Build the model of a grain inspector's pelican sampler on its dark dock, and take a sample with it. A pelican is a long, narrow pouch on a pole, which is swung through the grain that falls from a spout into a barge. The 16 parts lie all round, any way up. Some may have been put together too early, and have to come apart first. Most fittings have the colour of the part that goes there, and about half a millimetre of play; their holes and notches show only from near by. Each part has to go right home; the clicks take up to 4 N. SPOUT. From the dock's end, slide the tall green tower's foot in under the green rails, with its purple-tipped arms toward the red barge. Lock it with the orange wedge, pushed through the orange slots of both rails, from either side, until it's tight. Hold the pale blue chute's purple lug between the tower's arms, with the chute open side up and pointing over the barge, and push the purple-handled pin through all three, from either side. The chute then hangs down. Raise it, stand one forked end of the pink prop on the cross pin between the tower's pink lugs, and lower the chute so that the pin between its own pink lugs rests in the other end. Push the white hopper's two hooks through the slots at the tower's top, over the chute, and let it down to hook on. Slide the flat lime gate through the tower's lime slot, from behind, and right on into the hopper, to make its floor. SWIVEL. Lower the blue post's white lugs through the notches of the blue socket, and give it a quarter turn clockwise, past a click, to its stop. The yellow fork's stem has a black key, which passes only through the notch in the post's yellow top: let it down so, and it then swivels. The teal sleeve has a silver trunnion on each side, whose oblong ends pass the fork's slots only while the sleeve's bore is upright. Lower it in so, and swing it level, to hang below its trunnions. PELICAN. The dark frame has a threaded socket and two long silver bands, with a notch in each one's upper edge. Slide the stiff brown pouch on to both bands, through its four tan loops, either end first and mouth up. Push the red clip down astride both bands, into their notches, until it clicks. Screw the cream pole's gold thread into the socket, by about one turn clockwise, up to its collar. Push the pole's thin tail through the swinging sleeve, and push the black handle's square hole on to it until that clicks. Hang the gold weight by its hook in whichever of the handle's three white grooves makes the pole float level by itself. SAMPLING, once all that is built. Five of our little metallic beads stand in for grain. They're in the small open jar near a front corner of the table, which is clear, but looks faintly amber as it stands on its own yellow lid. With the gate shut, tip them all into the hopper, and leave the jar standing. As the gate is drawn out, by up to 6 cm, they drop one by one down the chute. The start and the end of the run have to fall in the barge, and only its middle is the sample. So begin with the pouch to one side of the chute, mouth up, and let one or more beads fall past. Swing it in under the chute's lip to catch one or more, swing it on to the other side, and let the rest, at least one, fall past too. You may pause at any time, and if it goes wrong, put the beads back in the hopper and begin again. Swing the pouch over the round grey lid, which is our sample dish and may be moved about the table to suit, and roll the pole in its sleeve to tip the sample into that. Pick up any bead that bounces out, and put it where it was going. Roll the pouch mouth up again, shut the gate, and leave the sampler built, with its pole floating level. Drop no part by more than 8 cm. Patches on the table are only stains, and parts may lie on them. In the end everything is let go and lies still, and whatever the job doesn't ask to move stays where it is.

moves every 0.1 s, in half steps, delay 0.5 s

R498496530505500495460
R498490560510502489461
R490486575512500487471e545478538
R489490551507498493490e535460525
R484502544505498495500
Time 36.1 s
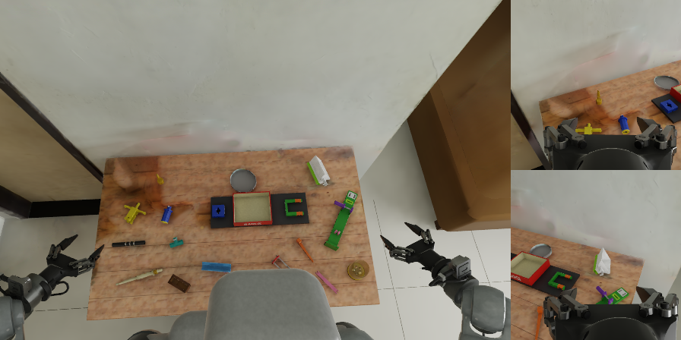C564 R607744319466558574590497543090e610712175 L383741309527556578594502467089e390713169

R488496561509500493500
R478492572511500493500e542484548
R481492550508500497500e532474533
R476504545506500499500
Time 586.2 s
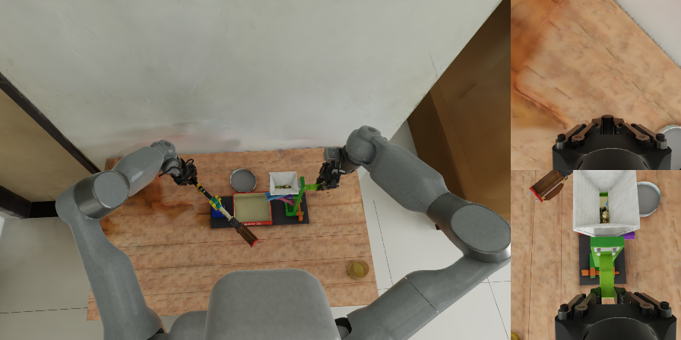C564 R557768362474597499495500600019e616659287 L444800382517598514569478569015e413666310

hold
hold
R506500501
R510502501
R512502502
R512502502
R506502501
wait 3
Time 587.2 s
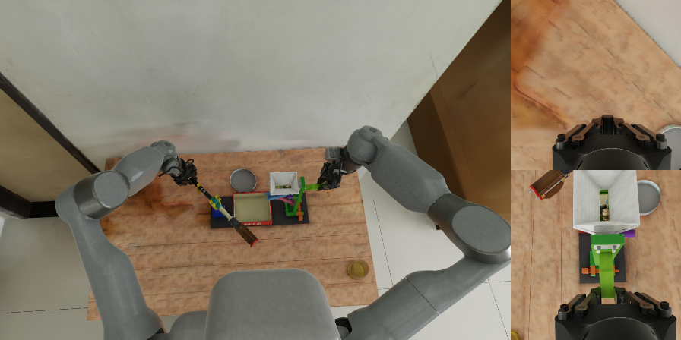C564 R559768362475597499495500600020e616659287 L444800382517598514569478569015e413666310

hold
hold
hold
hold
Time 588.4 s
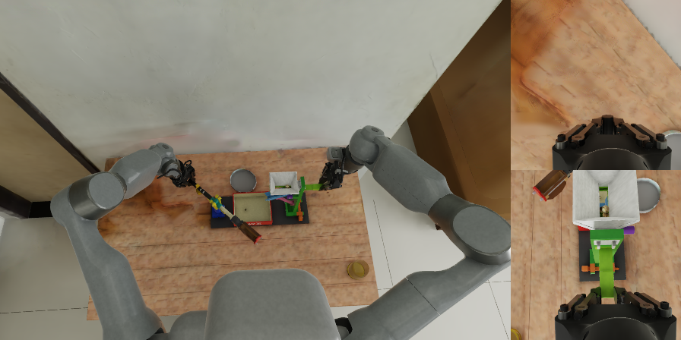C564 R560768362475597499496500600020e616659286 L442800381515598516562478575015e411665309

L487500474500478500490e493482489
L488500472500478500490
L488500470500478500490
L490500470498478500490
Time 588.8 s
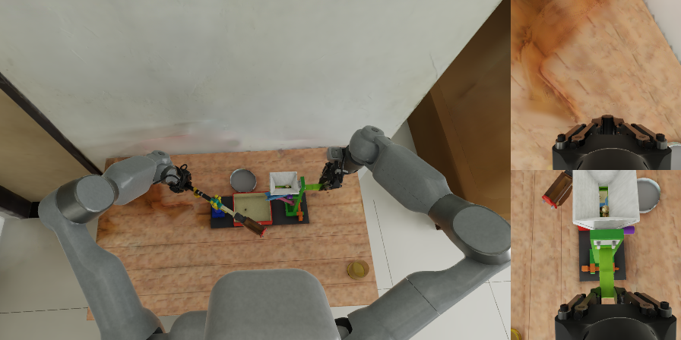C564 R560768362475597499496500600020e616659286 L438800376513597519549478584015e407662306

L492500473498480500490
L493498477500482500490
L495498477500482500490
L495500479500486500490
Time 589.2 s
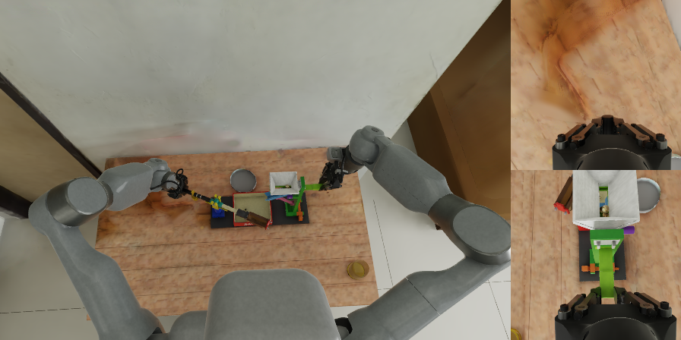C564 R560768362475597499496500600020e616659286 L436800371509597521535477591015e405659303

L496500481500488500490
L498500484500486500490
L498500484500488500490
L500498486500490500490
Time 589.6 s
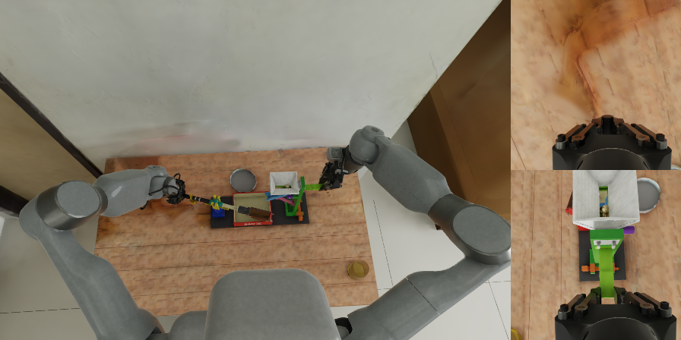C564 R560768362475597499496500600020e616659286 L434800367506597522522477595015e402658301

L498498486498490500490
L500500488498492500490
L499500492500494500490
L499500490500494500490
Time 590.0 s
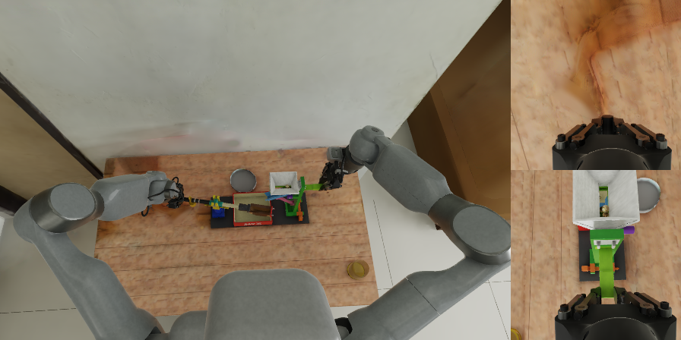C564 R560768362475597499496500600020e616659286 L433801363504597523512477597015e400657299

L500498488500492500490
L502498488500492500490
L501500490500492500490
L501500490500492500490
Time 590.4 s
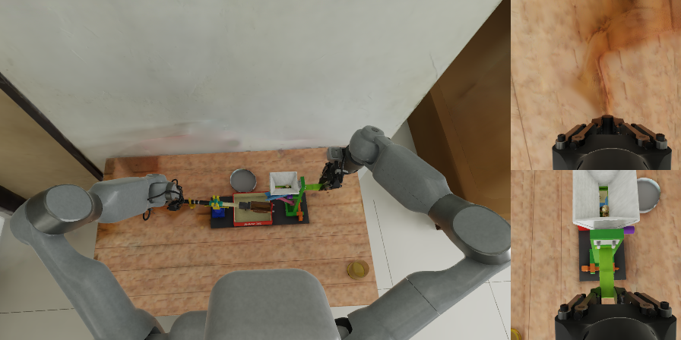C564 R560768362475597499496500600020e616659286 L433800361503597522506478597015e399657298

L502500488500492500490
L500498488500492500490
L500498488500492498490
L501500490500494500490
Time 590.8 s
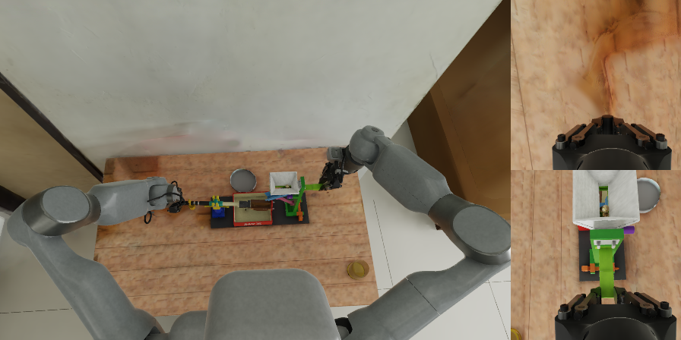C564 R560768362475597499496500600020e616659286 L432800359502597523501477597015e398657297

L503500494e506496501
L502498498
hold
hold
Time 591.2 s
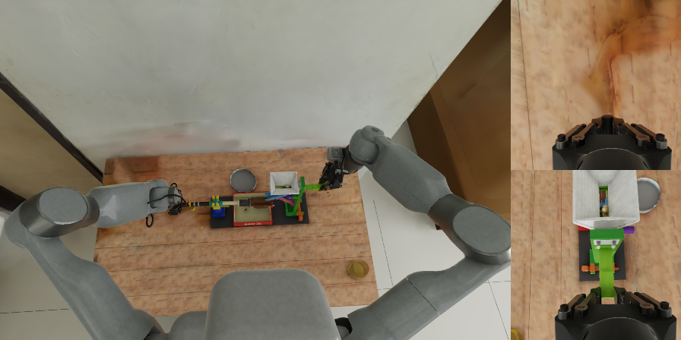C564 R560768362475597499496500600020e616659286 L432800357500597523495477597015e397657297

hold
hold
R504500501
R508500501
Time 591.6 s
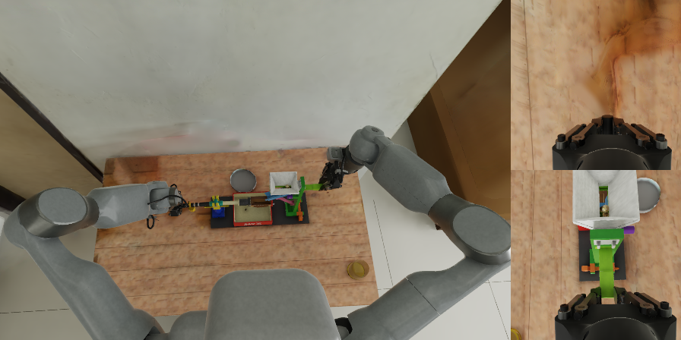C564 R560768362475597499496500600020e616659286 L432800356500597523494477597015e397656296

R508500501
R510500499
R512498500
R512498500
R508500501
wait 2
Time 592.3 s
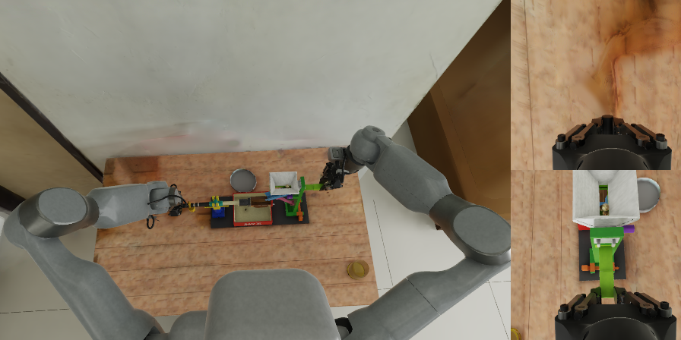C564 R560768362475597499496500600020e617660286 L432800356500597523494477597015e397656296

hold
hold
hold
hold
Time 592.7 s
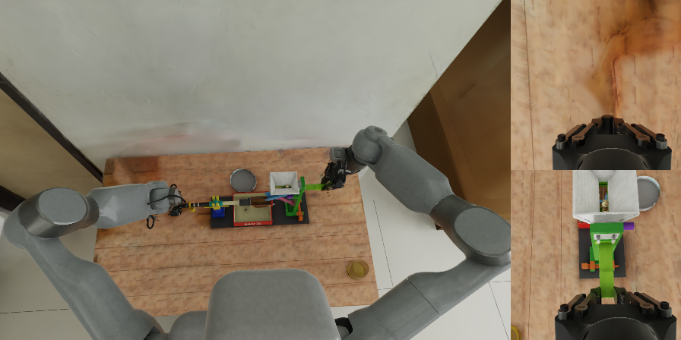C564 R562768362475597499496500600020e617660286 L432800356500597523494477597015e397656296

hold
hold
hold
hold
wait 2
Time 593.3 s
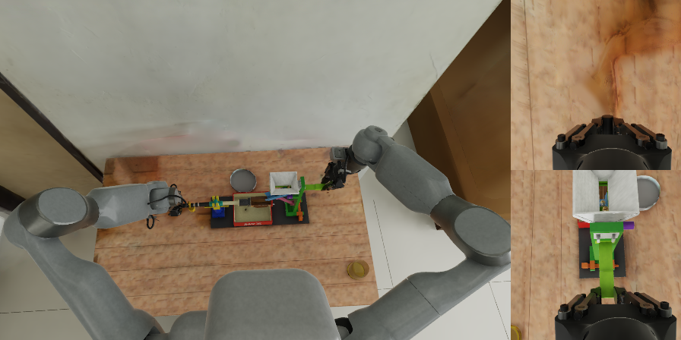C564 R562768362475597499496500600020e617660286 L432800356500597523494477597015e397656296

hold
hold
hold
hold
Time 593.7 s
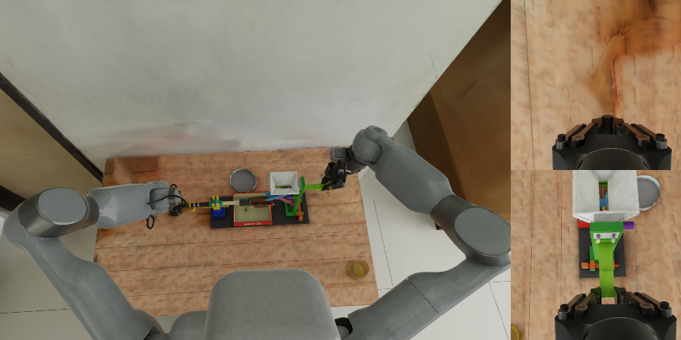C564 R562768362475597499496500600020e617660286 L432800356500597523494477597015e397656296

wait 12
L502500488500490500490
L503500476500480500490
L506500469500476500490
L505500480500486498490
L506500483500486498490
L505498478500480500490e510492503
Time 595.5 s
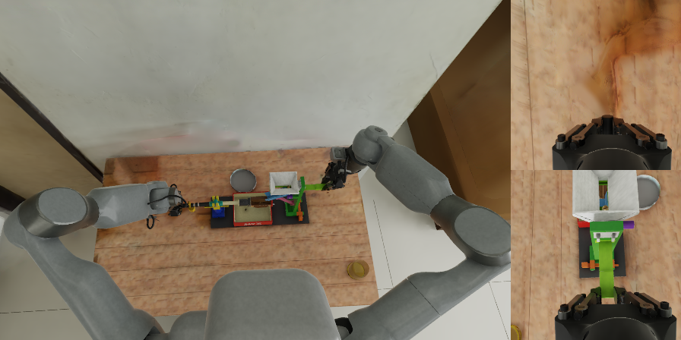C564 R562768362475597499496500600019e617660286 L432800356499597523492477597015e397656296

L512498471500478500490e517486506
L504498482500488502490
L504500482500488500490
L507500479500480500490
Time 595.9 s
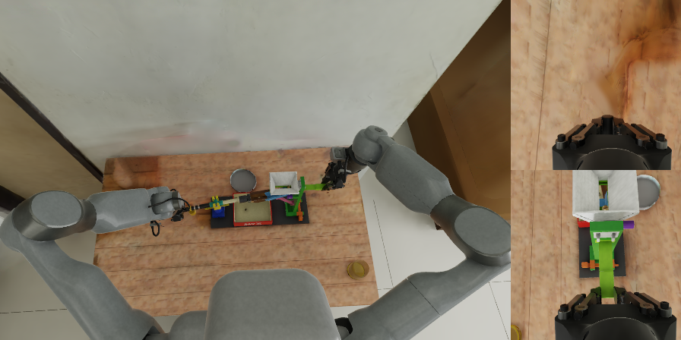C564 R562768362475597499496500600019e617660286 L433800351496597523479477595015e395657295

L514500472500476500490e527486512
L516500472500478500490e540478518
L511498475500480502490
L512500473500478500490
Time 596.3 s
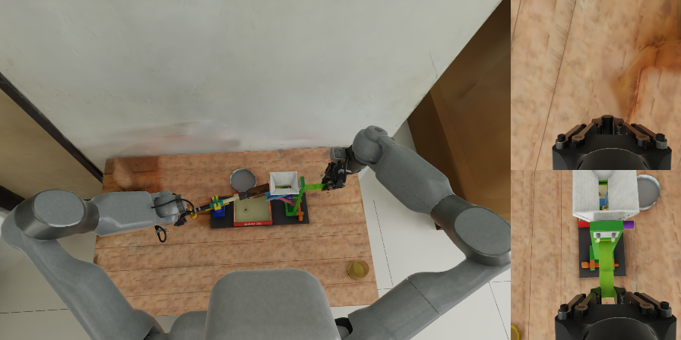C564 R562768362475597499496500600019e617660286 L434800347493597522467477592015e397655296

L517500476500478500490e530490514
L520500474500476500490e540484518
L515498478502478502490
L510500485500488500490
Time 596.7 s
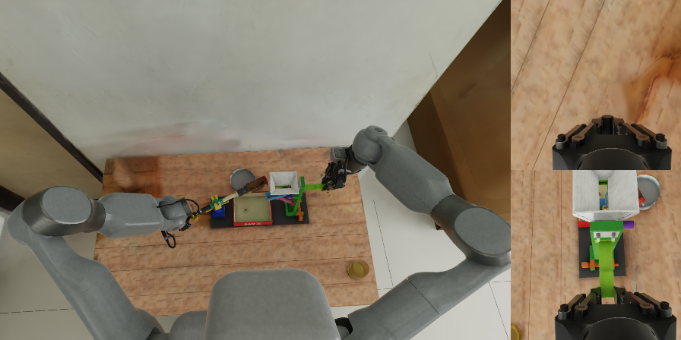C564 R562768362475597499496500600019e617660286 L436800342490597520452477585015e401654297

L514500488500488498490
L516500486500482500490e531492512
L520500485500484500490e536490515
L514498488500488502490
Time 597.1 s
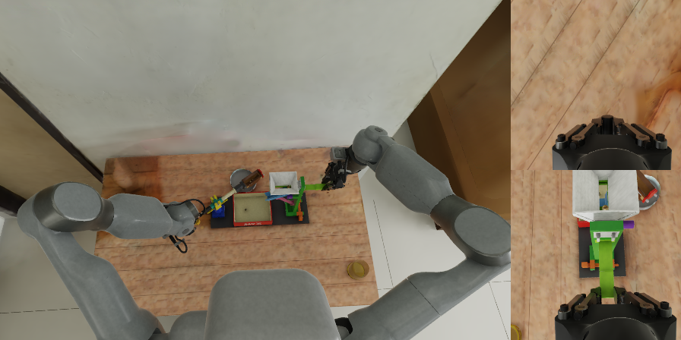C564 R562768362475597499496500600019e617660286 L439800337486597518438477575015e406652300

L512500487500486500490
L515500490500486500490
L515500492500488500490
L513500494500490500490
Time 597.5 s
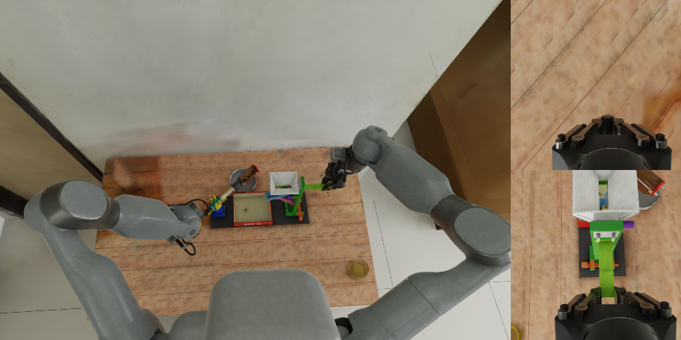C564 R562768362475597499496500600019e617660286 L442800333484597516429477567015e409652301

L511500493502490500490
L511500493502492500490
L511500495500494498490e490512503
L510500497500494498490e486514502
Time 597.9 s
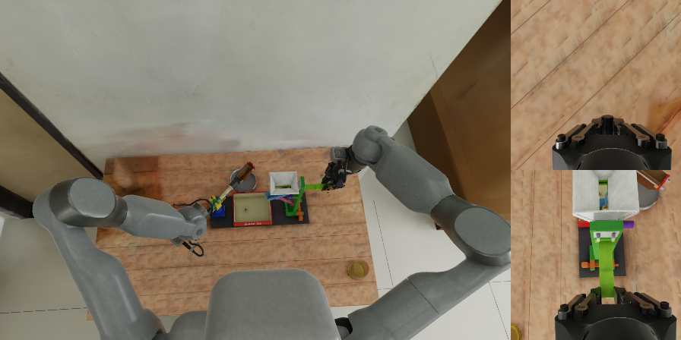C564 R562768362475597499496500600019e617660286 L444800331482597514423477559015e412652303

L508500497500492500490
L510500497500492500490
L510500497500494500490
L510500497500494500490
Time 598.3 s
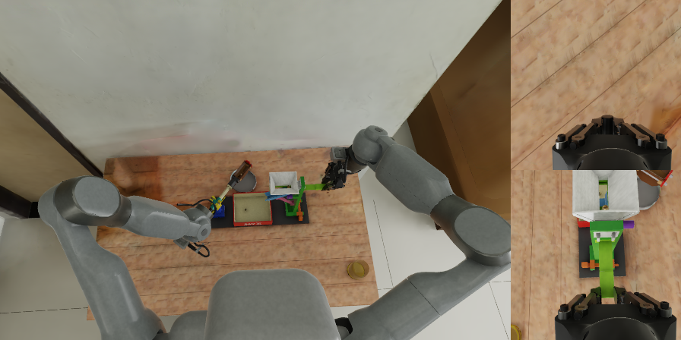C564 R562768362475597499496500600019e617660286 L446800329481597514419477554015e414652304

L510500497500492500490e494512503
L510502497500492500490e491516505
L510502497500492498490
L511500495500492498490
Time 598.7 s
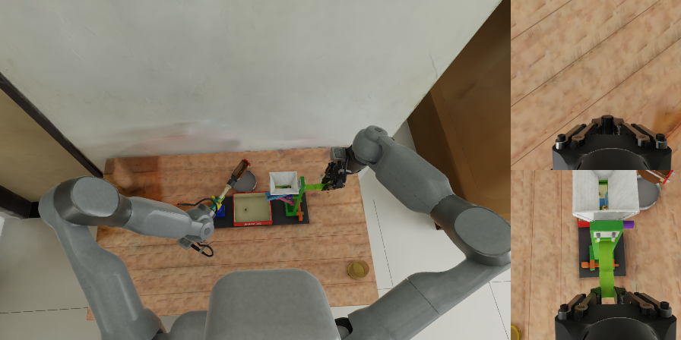C564 R562768362475597499496500600019e617660286 L447800328481597512416477550015e413654304

L506500497
hold
hold
hold
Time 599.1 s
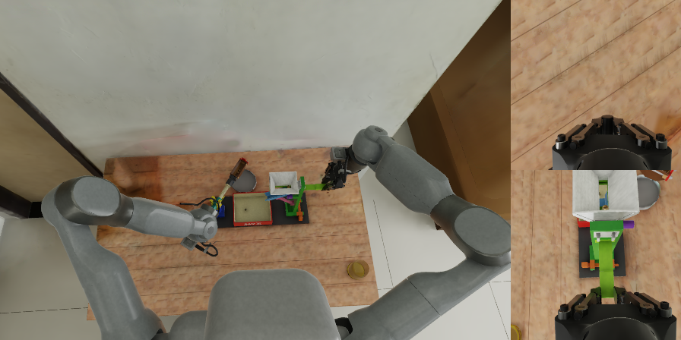C564 R562768362475597499496500600019e617660286 L449800327480597511414477545015e413656305

hold
R504500499
R508498499
R508498499
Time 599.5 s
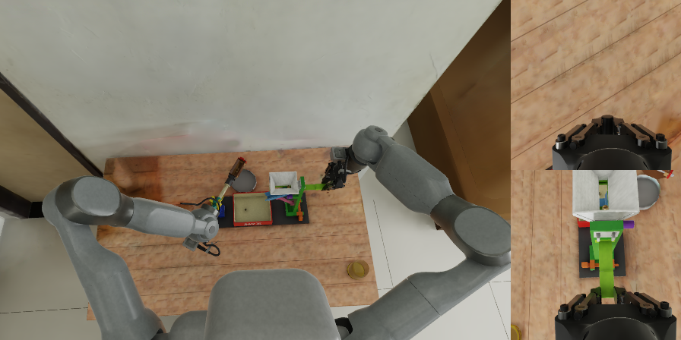C564 R562768362475597499496500600019e617660286 L450800327480597511412477543015e413656306

R506500499
R508500499
R506500499
R506500499
R508500497
R508500497
R502500498
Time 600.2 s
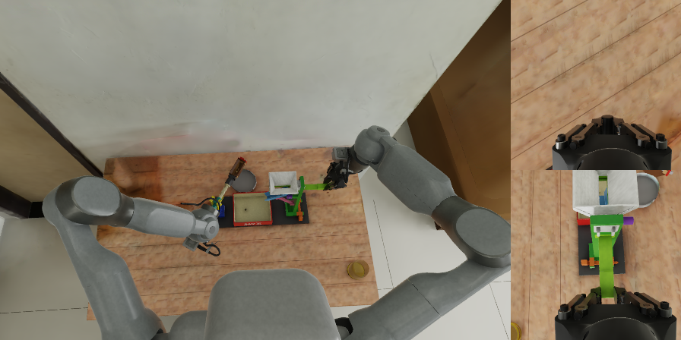C564 R564768362475597499496500600020e618660285 L450800327480597511412477543015e413656306

hold
hold
hold
hold
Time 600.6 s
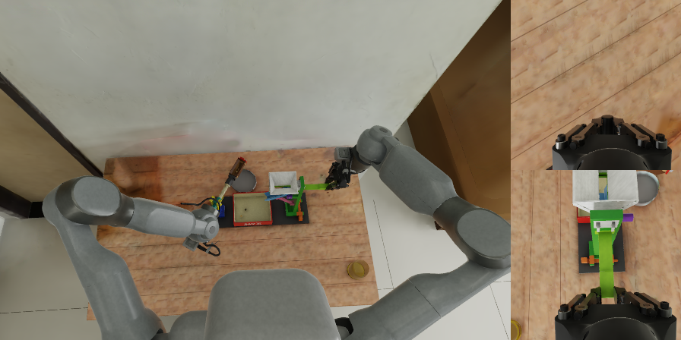C564 R566768362475597499496500600020e618660285 L450800327480597511412477543015e413656306

hold
hold
hold
L500498500500500500518
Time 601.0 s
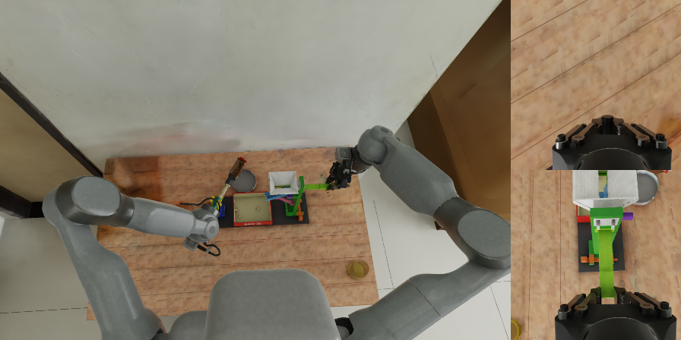C564 R566768363475597500496500600020e618660284 L450800327480597511412477543015e413656306

L502496500500500500518
L502496500500500500515
L500498500500500502505
hold
hold
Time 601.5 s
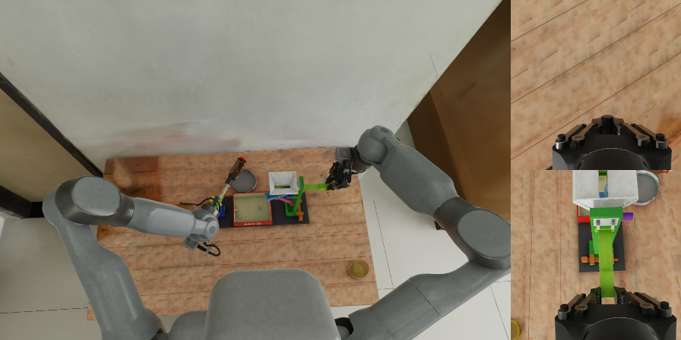C564 R566768362475597499496500600020e618660284 L450800327480597511412477543015e413656306

hold
hold
L502480498
L506460497
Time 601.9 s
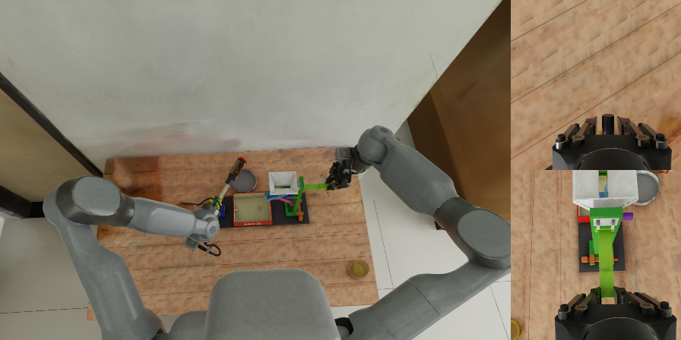C564 R566768362475597499496500600020e618660284 L450800327480597511413477543032e413656306

L513438496
L515428494e481456463
L511434495501492490500e458466454
L506446497498484482500
L501470496495478475500
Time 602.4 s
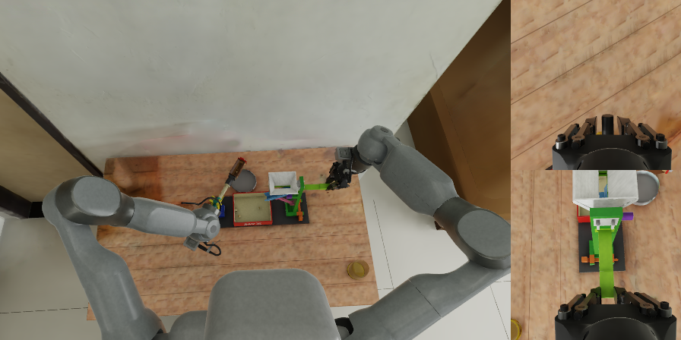C564 R566768362475597499496500600020e618660284 L450797326479597510413477543032e413654304

L498486498496476473500
L495496495496472473500
L496498497496472473500
L498500498496472471500
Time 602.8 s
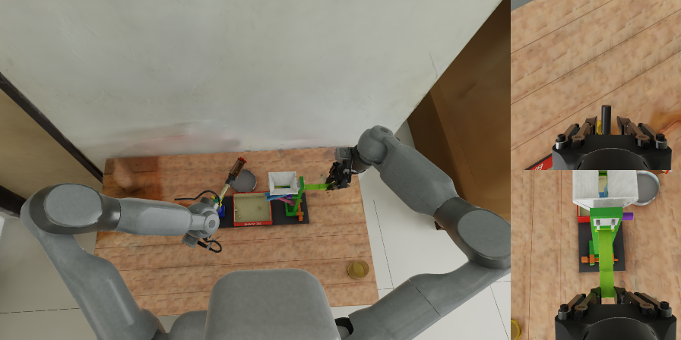C564 R566768362475597499496500600020e618660284 L453785325483598509410481539032e407647297

L496500499496472471500
L496500499496472471500
L496500497494474471500
L498500498494474471500
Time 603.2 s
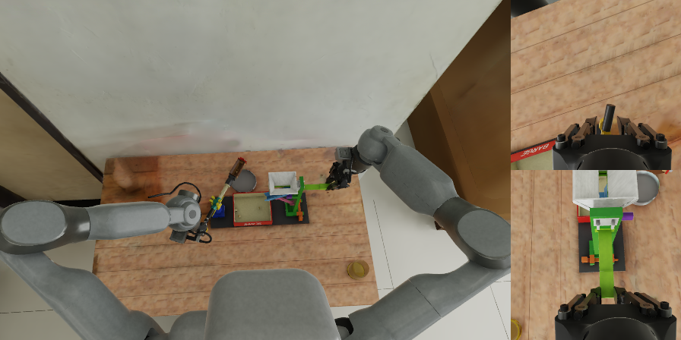C564 R566768362475597499496500600020e618660284 L453782324501600505403500523032e393649287

L496500499496472473500
L496500497496472473500
L496502497494472471500
L496502497494472471500
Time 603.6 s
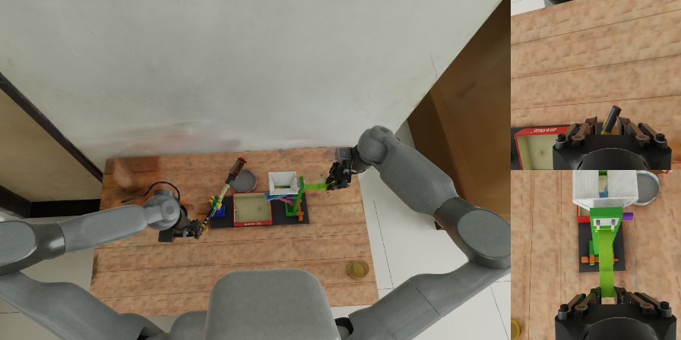C564 R566768362475597499496500600020e618660284 L453781324521598503402521504032e380655277

L496502499494472473500
L498502498496474471500
L496502499496474471500
L496504497494472473500
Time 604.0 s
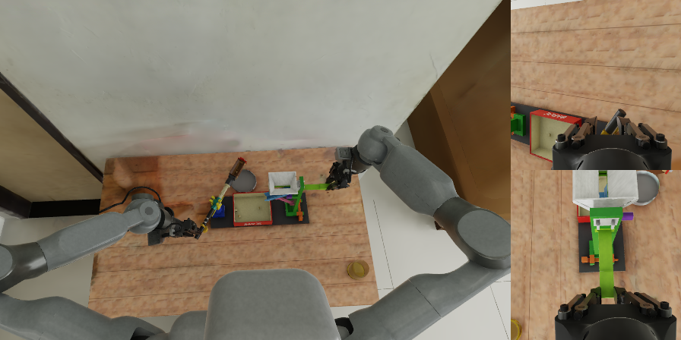C564 R566768362475597499496500600020e618660284 L453781323540591506410540485032e370664266

L498502498494472473500
L496502497496472471500
L496502499496472471500
L498502498494474471500
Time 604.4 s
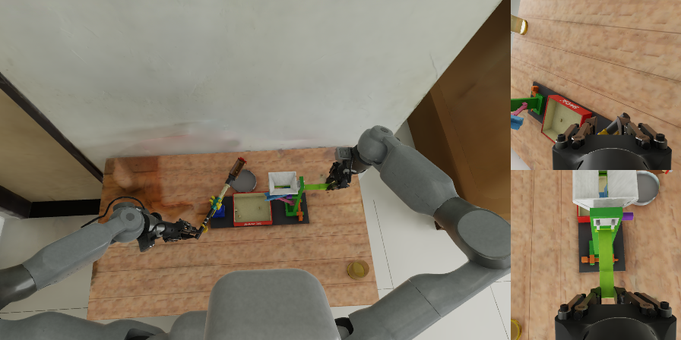C564 R566768362475597499496500600020e618660284 L453781323557582512425557467032e363674254

L498502498494474471500
L496504497494474471500
L497504495494474471500
L497504495494472471500
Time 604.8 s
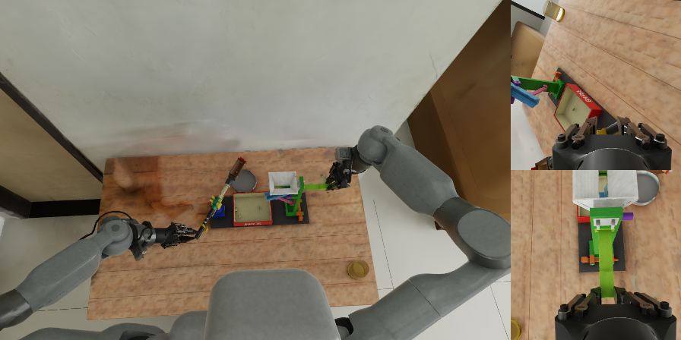C564 R566768362475597499496500600020e618660284 L453781323569569522446569452032e359686241

L497504495494472471500
L499506496494474471500
L496506497494474473500
L497508495494474473500
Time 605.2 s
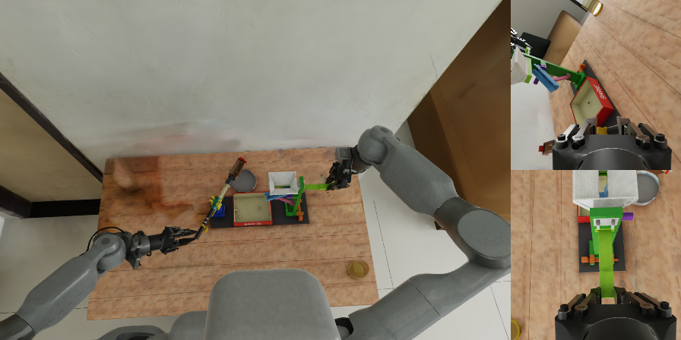C564 R566768362475597499496500600020e618660284 L452781323577555533471576441032e359698228

L497508495494472471500
L497508494492472471500
L497508494492474471500
L497508495494474473500
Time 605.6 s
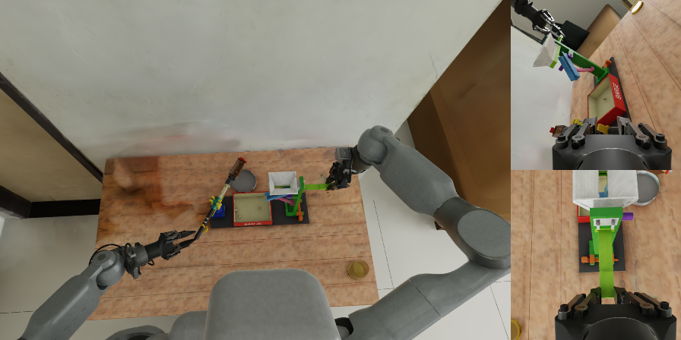C564 R566768362475597499496500600020e618660284 L452781323579541545496577436032e361707217

L497508495494474473500
L498506498494474471500
L499508496494474471500
L499508496494474471500
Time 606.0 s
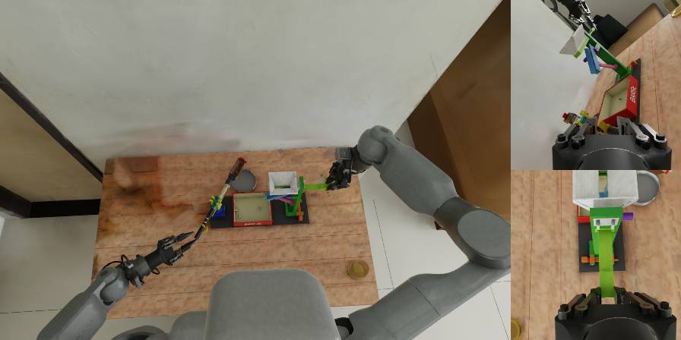C564 R566768362475597499496500600020e618660284 L451781323576526560527571435032e366715206

L498508498494474471500
L498510498494472471500
L498510498494472471500
L501512496496484481500
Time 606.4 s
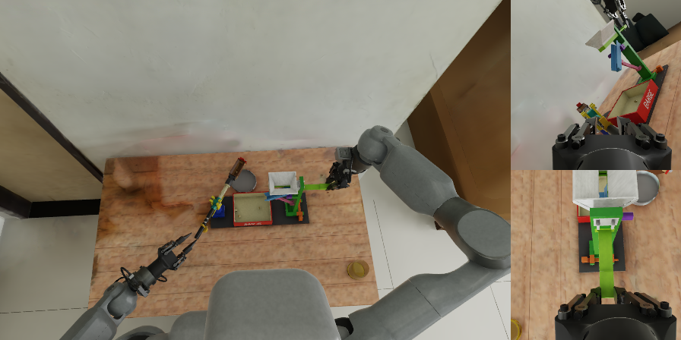C564 R566768362475597499496500600020e618660284 L450782322567514573553561440032e372723198

L500512498499494492500
L498512502501496496500
L500512500
L500512498498496498500
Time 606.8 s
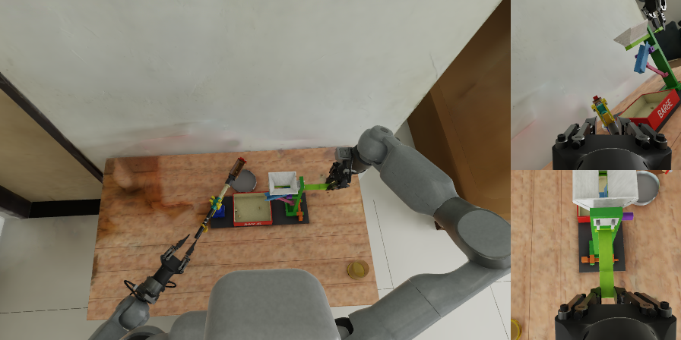C564 R566768362475597499496500600020e618660284 L450784322553504585574545451032e379730190

L500510498499496496500
L502512498
L500512500499498496500
L500510500499496496500
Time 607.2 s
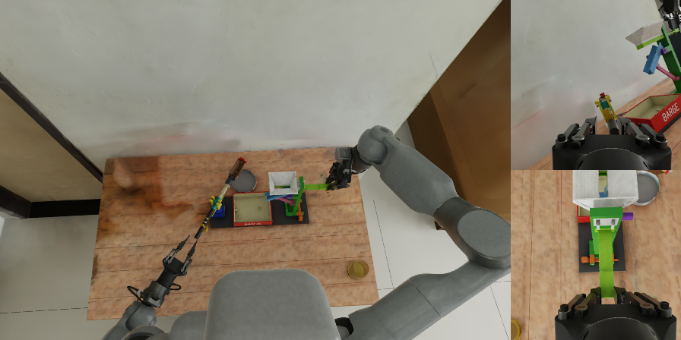C564 R566768362475597499496500600020e618660284 L450786322548501588580539455032e384734187

L500510500
L500510500498496498500
L500508500e513510494
L502504498
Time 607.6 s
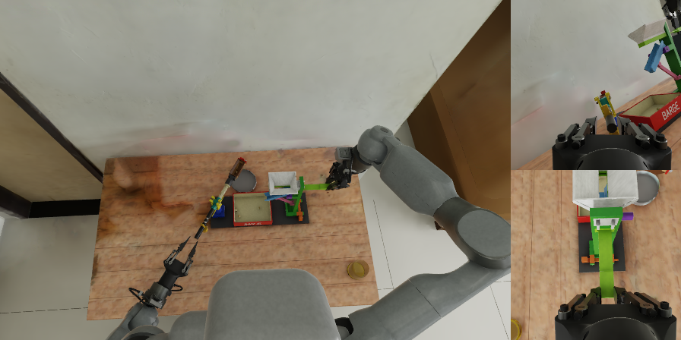C564 R566768362475597499496500600020e618660284 L449788322547501589582537457032e385736187

hold
hold
hold
hold
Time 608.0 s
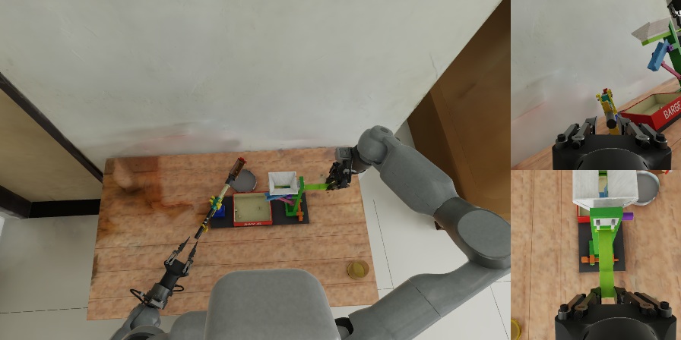C564 R566768362475597499496500600020e618660284 L449789322544500590584535458032e387737186

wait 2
L505504507502500500495
L509506511502500502495
L508508515
L508506513
L508506513502500502500
L509506511
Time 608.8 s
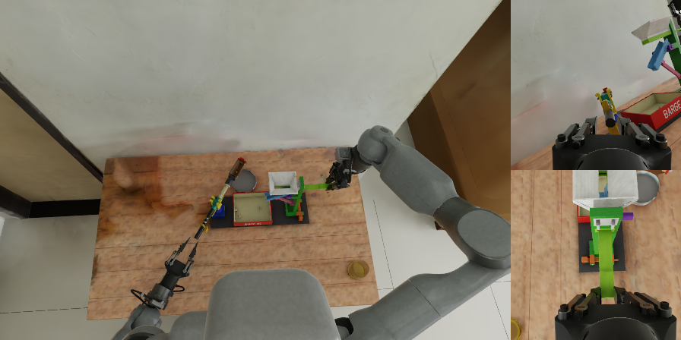C564 R566768362475597499496500600020e618660284 L449790322544501590584535459031e388738186

L507504511
L505504509
L505504509
L505506509500500502500
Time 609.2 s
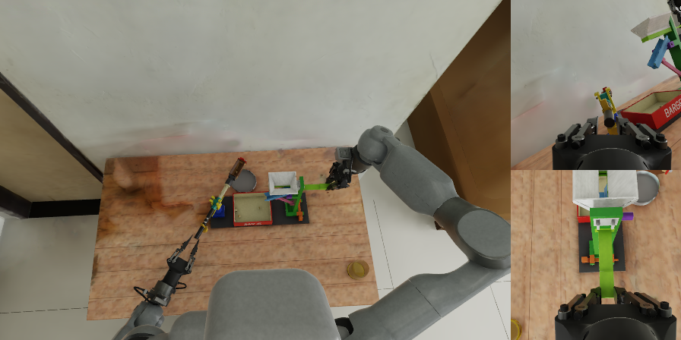C564 R566768362475597499496500600020e618660284 L451791324544500590583537459028e390741187

L505504507
L505500507
L505500507
L505500509
